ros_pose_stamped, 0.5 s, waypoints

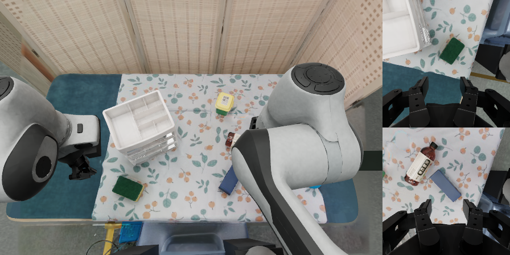R 334 -220 314, 2 -3 -100, -98 -18 -1, 50. L 331 253 320, 0 2 -100, -99 -15 0, 50. Camera 151 -25 872, 43 -1 -90, -6 -100 -1
right_pose: {position: {x: 0.3341, y: -0.2196, z: 0.3143}, orientation: {x: 0.769, y: -0.639, z: 0.017, w: 0.006}}
right_gripper: {position: 0.0502}
left_pose: {position: {x: 0.3310, y: 0.2527, z: 0.3198}, orientation: {x: -0.759, y: 0.651, z: 0.007, w: 0.006}}
left_gripper: {position: 0.0502}

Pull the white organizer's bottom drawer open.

right_pose: {position: {x: 0.3433, y: -0.1420, z: 0.2865}, orientation: {x: 0.892, y: -0.448, z: 0.046, w: 0.043}}
right_gripper: {position: 0.0500}
left_pose: {position: {x: 0.3627, y: 0.2479, z: 0.3239}, orientation: {x: -0.889, y: 0.459, z: 0.011, w: 0.000}}
left_gripper: {position: 0.0500}
